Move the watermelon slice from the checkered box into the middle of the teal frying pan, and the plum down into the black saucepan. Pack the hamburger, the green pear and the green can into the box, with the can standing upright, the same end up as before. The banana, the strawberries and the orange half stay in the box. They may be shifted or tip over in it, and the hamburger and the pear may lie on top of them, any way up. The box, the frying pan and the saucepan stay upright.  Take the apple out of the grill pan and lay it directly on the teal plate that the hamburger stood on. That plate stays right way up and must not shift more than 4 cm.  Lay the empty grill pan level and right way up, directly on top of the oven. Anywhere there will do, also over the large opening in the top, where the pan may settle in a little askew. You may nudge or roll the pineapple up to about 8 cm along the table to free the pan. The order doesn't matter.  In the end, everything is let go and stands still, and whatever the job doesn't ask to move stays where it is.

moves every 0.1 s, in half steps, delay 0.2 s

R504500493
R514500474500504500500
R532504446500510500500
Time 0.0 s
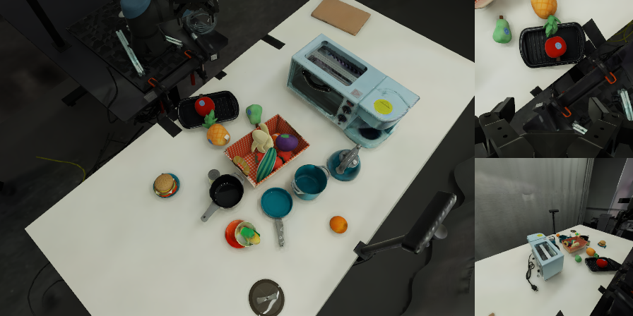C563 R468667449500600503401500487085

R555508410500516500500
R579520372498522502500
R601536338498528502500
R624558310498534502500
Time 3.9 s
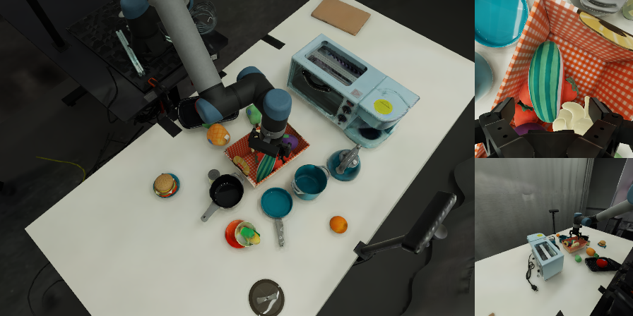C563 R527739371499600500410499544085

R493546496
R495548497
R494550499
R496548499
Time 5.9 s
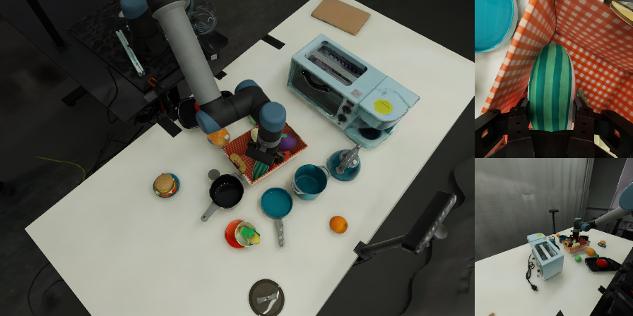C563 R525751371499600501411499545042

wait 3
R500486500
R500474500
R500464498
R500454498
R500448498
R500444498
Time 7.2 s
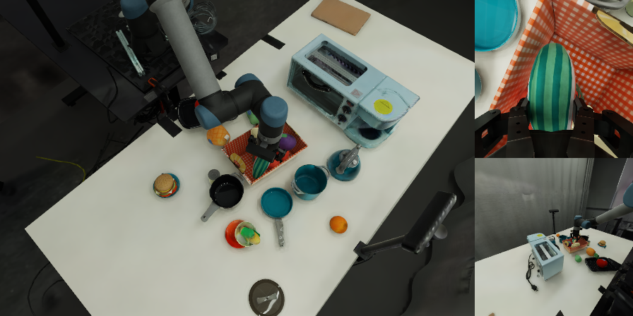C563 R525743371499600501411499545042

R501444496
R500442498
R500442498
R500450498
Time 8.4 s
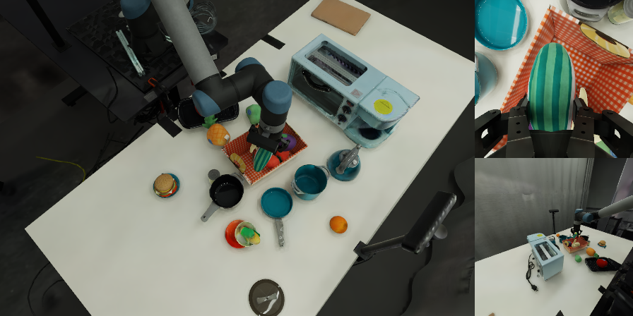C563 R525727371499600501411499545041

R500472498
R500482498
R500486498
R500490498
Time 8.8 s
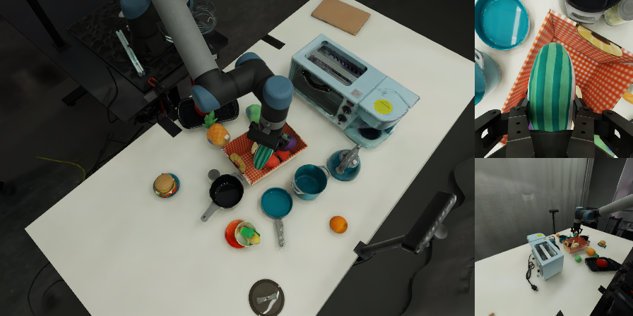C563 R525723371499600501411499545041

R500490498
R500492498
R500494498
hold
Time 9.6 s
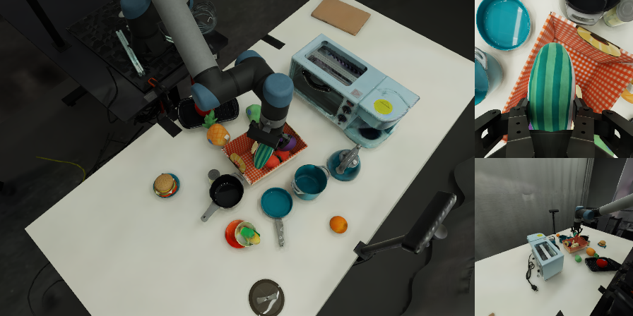C563 R525722371499600500411499545041

hold
R501504496500494498490
R504504493501488496490
R507506485503480495490
R509508479504470493490
R512512474506462491490
R513516470506454489490
R514518466507448487490
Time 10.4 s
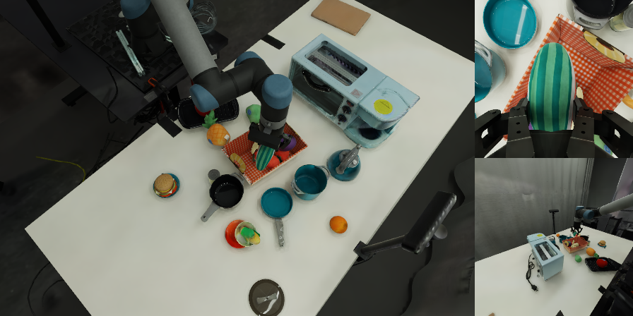C563 R526721369502600501407502536041

R514520462505442485490
R515522458504436482490
R516522454502430480490
R517522452503428478490
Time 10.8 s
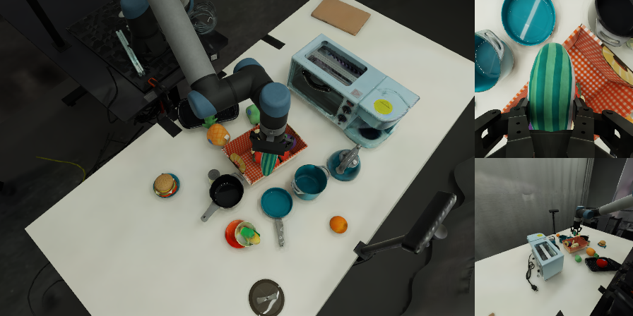C563 R528722364507600504401507515041

R517522449501424478490
R516522448499422475490
R516522446497422475490
R514522446493422474490
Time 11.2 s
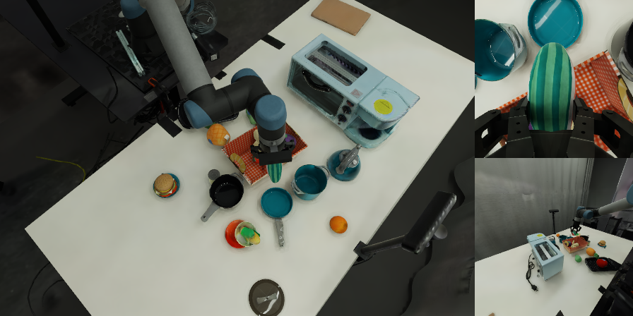C563 R530724358515599508403516484041

R512522445491424474490
R512522447491426474490
R509520449490428473490
R509520451490432473490
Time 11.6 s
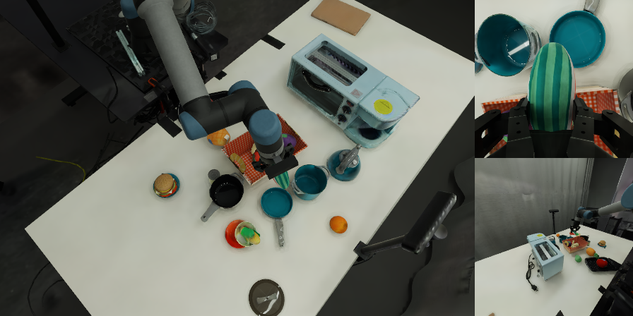C563 R532725351523597510415525453041

R506518454489436475490
R506518456489442475490
R505518460489446477490
R503516466488454481490
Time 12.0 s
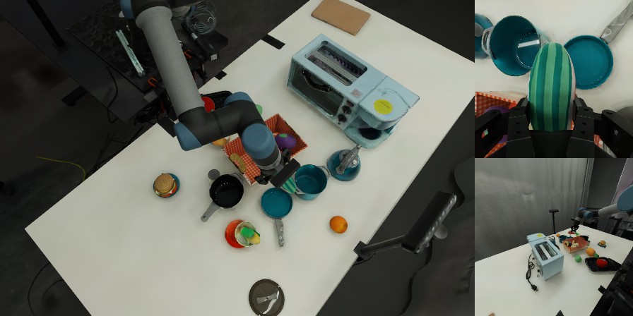C563 R533726345530595513435530430041

R502516472489460483490
R501514478493470486490
R501514484496478491490
R500514492497486493490
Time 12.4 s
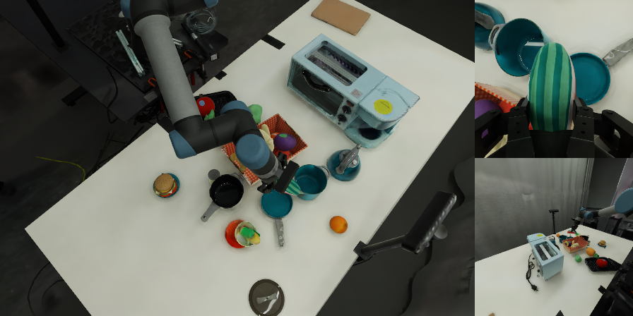C563 R534726341535593514452531418041

R499512496498492498490
R500512500
R500512500
R500512500
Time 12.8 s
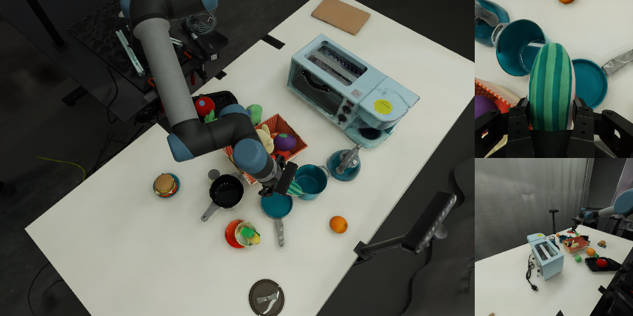C563 R534727340537592515458530415041

R500512502
R500508502
R500506500
hold
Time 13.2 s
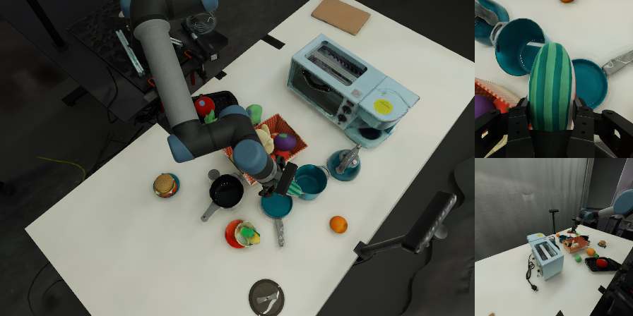C563 R534728340536592515458531415041

hold
hold
hold
hold
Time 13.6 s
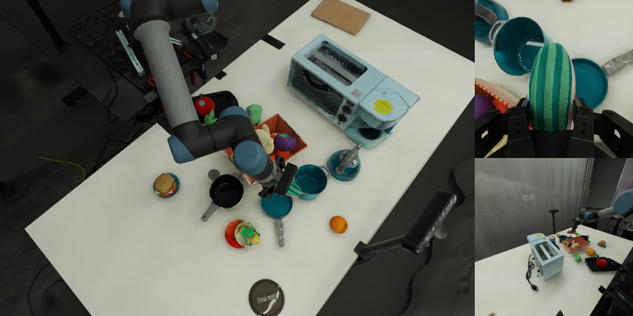C563 R534729340536592515458531415041

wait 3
R500510500500498500490
R500522500500496498490
R500534500502492498490
R500542500502490498490
R500548500502490498490
R500550500500490500490
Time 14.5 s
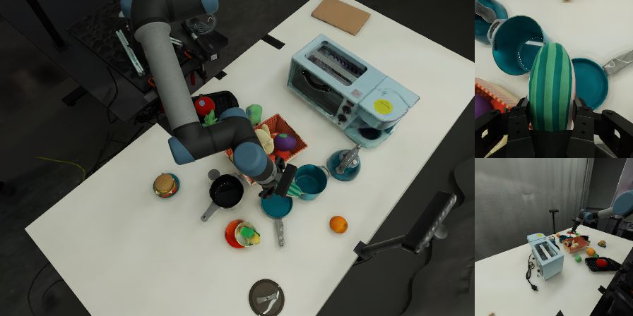C563 R534731340536592516460531414041

R500552500500490500490
R500552500500490500490
R500542500500492500490
R500542500500494500490
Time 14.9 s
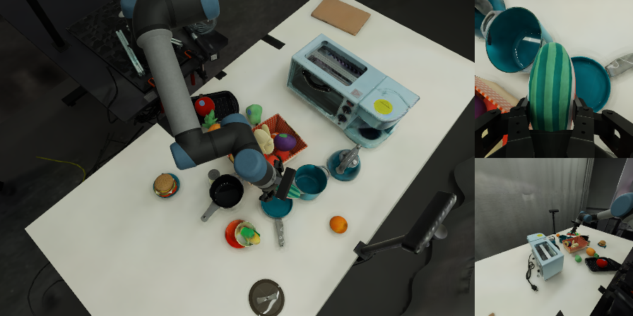C563 R534737340536592518463531413041

R500544500
R500546500
R500550500
R500552502
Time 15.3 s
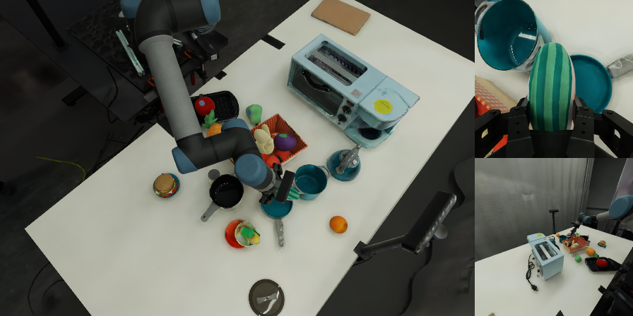C563 R534742340535592518465531412041

R500554502
R499556504
R499552504
R499544504
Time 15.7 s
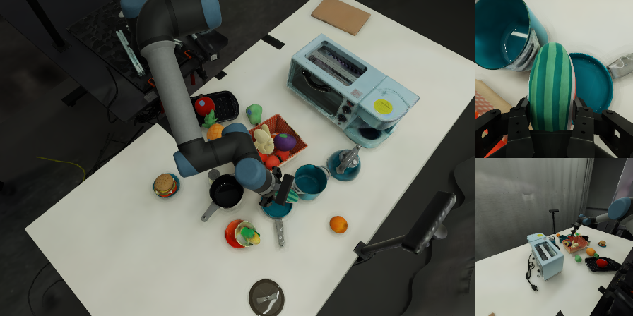C563 R534747339535592518465531412041

R499536504
R499526504
R499518504
R499514506502500500522
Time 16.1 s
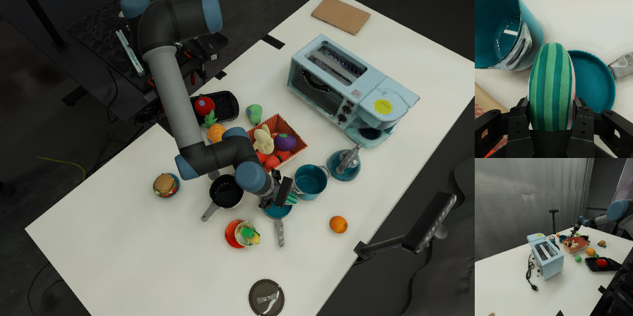C563 R534751339535592518465531412041

R499512506502500500522
R499512506502500500522
R499510506502500500522
R499508504502500500521
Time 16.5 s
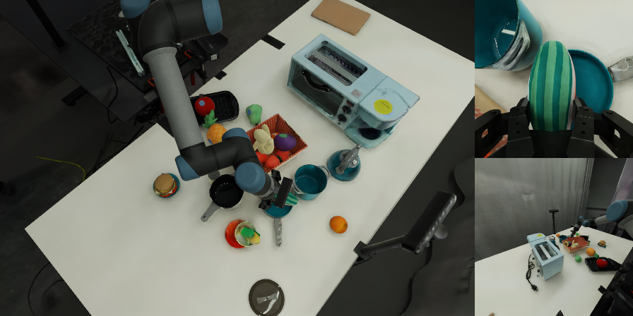C563 R534752339535592518465531412043

R500504502500500500506
hold
hold
R500496498
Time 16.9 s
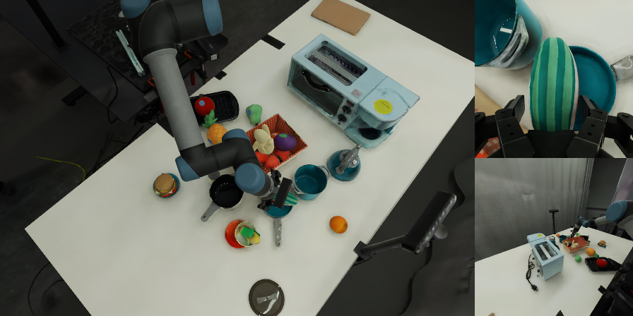C563 R534753340535592519465532412064

R500494498
R500494498
R500494498
R500494498
R499484494
R498472491
R497462487
R495452485
R494448482
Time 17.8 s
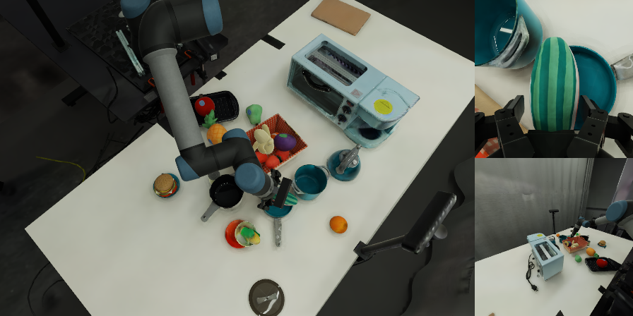C563 R534752340535592519465532412064

R494446482
R494446482
R494444480
R494454482
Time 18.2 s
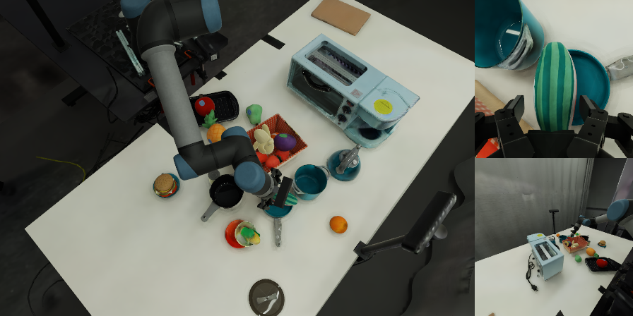C563 R533747338535592519465532412064

R495454487500500500518
R496452489500500500518
R497448493500500500518
R497446493498500500518
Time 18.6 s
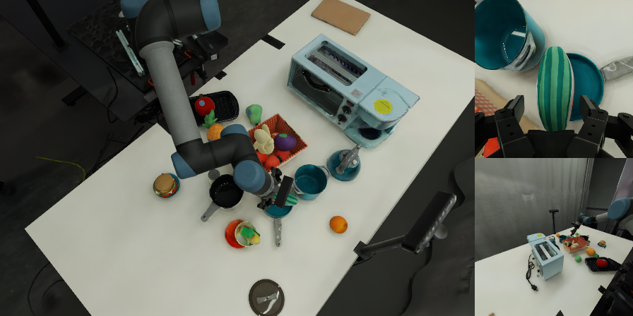C563 R533742337535592519465532412064

R497452495498500500507
R497462495
R497474495
R497482495
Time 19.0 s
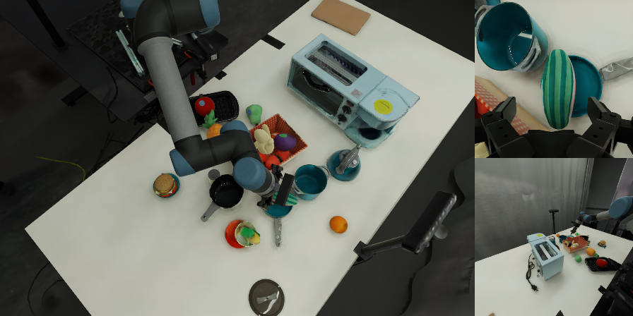C563 R533737337535592519465532412082

R497486493
R499490496
R499494496
hold
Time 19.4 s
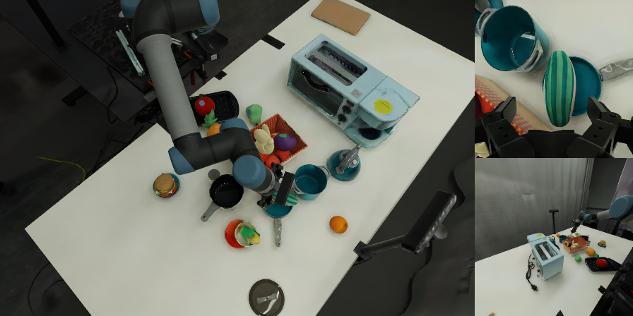C563 R533735337535592519465532412082

hold
hold
hold
hold
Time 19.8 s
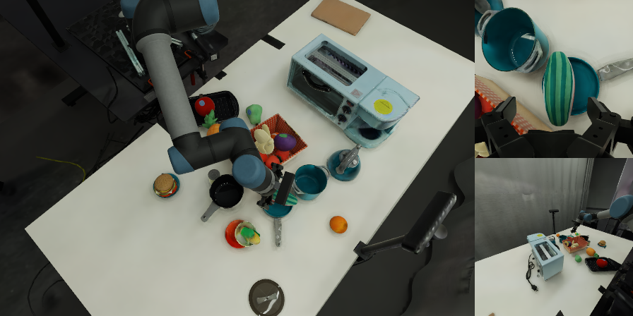C563 R533734336535592518465531412082

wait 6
R501502504502502500500
R503502507503506503500
R506502511505512505500
R509502516507518508500
R511502523510524508500
R513498525510530510500
R514496530512536513500
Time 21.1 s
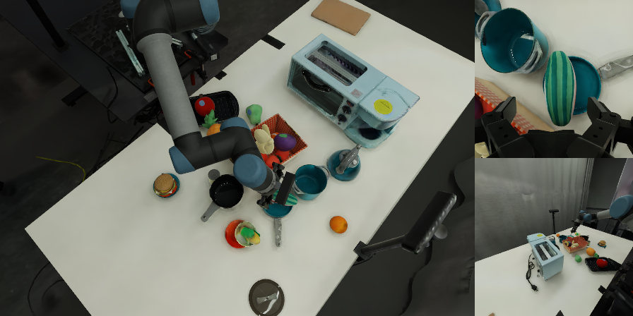C563 R533735337534592519460532414082

R517494533513540515500
R519494537513546517500
R520492541514550519500
R521492544514554519500
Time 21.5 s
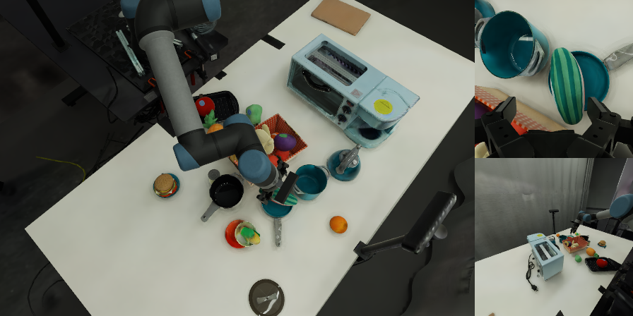C563 R535735341532593519446534423082

R523492546514558521500
R522492550516562522500
R523490552516566522500
R523490554515568524500
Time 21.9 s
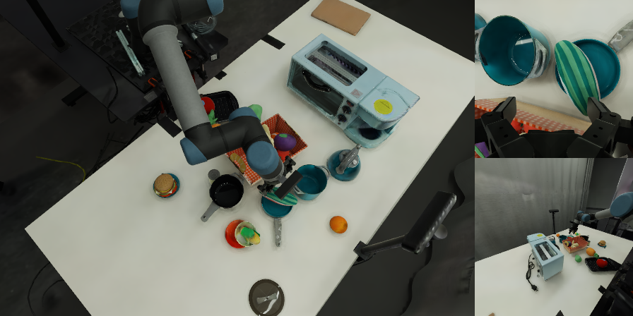C563 R538735347527595517424532443082

R522490556513572523500
R522490558513574523500
R522490558511576525500
R522490560511578525500
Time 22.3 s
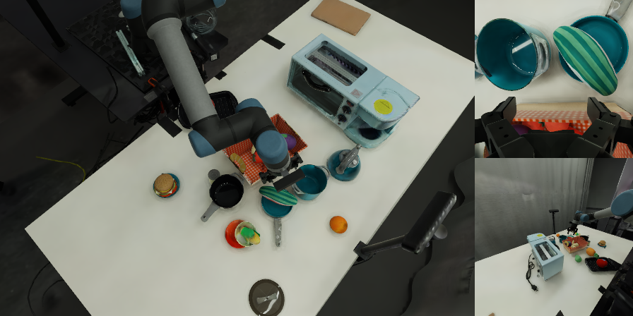C563 R540735352523596516410527466082

R521490562509580524500
R519488562509580523500
R519488562507582522500
R517488561505582522500
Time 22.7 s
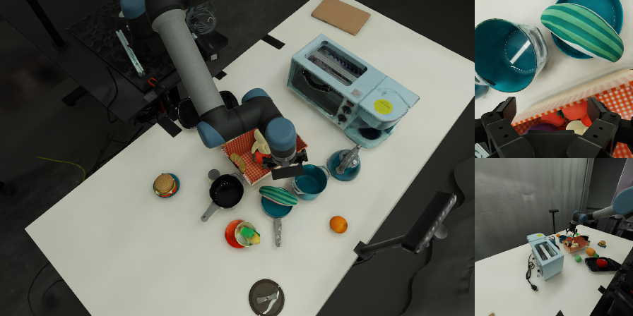C563 R542734359518597514402518498082

R517488561504582521500
R515488561504582521500
R515488561502580519500
R513488560500580518500
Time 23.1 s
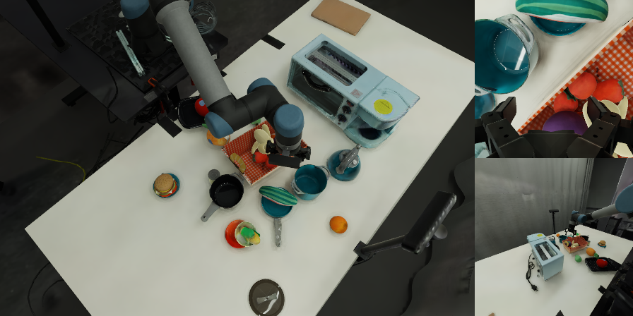C563 R544733367513599511406509532082

R512488558500578516500
R512488558499576516500
R510488556499574514500
R509488553497572514500
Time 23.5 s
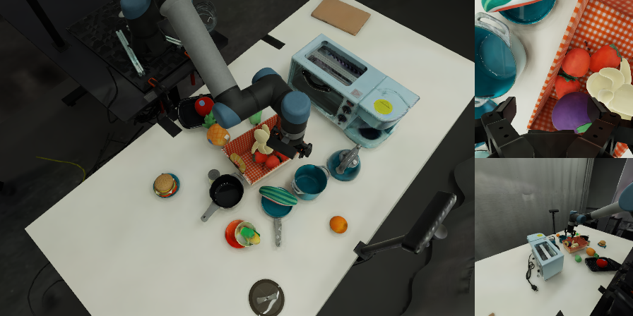C563 R546733374508599508421502561082

R507488551495568511500
R506488548495564511500
R507488544496560509500
R505490542496556509500
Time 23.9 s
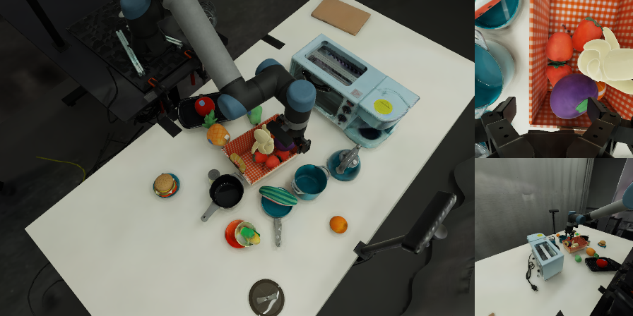C563 R547732380504600505445498583082

R504490538494552507500
R505490534494548507500
R503490531495542505500
R502490527495536503500
